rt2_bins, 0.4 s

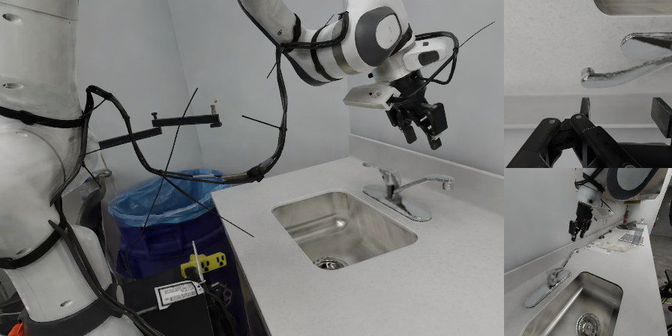R 705 71 225, 36 -1 -93, 3 100 1, 64. Camera 190 -454 441, 23 92 -31, 94 -29 -16

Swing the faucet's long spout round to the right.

0 128 128 127 129 128 127 0
